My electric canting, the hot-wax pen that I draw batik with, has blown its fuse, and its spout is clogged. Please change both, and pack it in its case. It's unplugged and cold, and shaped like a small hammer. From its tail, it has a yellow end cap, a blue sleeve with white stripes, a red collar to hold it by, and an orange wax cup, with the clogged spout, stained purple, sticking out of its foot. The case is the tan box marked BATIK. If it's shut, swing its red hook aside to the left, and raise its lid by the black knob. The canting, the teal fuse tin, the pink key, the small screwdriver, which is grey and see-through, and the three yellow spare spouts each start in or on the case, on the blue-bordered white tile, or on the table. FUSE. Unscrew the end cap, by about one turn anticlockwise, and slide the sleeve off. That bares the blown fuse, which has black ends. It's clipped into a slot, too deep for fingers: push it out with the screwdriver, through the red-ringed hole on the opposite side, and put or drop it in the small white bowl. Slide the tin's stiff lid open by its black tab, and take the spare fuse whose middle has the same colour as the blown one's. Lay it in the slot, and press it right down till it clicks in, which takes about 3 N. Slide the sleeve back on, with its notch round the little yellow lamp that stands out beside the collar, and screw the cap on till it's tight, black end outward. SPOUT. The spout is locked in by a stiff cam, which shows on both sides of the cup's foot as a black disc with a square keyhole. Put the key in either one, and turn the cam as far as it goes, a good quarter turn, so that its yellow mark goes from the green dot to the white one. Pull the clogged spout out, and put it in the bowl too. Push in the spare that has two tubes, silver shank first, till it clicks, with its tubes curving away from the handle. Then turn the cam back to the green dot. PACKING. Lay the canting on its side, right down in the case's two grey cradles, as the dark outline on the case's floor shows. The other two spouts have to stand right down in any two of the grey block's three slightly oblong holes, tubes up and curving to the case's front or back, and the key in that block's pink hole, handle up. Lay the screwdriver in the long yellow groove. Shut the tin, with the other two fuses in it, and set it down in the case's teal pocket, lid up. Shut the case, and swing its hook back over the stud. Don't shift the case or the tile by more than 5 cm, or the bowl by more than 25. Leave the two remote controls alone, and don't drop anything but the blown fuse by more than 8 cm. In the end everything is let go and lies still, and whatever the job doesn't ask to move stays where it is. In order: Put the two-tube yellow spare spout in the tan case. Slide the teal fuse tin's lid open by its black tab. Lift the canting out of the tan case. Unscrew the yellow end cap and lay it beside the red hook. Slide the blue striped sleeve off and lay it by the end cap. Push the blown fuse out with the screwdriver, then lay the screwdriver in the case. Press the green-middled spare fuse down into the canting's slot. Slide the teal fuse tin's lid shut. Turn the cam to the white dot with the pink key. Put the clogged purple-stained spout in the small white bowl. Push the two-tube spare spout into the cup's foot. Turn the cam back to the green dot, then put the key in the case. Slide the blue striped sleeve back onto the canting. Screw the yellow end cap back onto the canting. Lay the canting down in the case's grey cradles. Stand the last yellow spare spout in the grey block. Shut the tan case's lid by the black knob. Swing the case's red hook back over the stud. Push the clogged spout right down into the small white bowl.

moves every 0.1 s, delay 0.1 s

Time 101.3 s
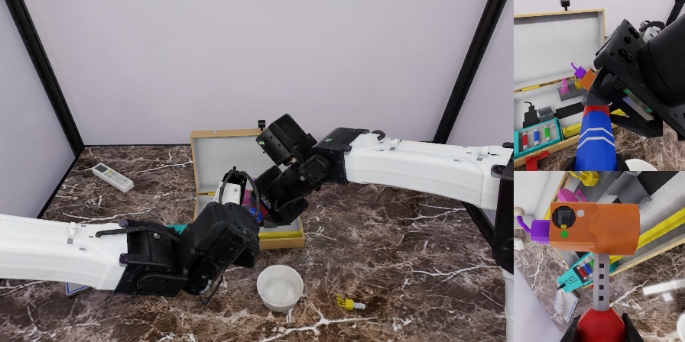C541 R500633374455583534563556446030 L494621356532545583595491469029

L495494487
L493491481
L491488476
L489487473
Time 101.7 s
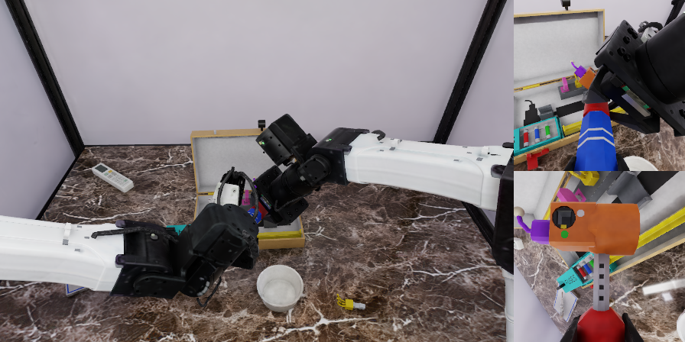C541 R500633374455583534563556446030 L493620353532546583595491469029

L488486472
L488486472
L487486472
L487486472
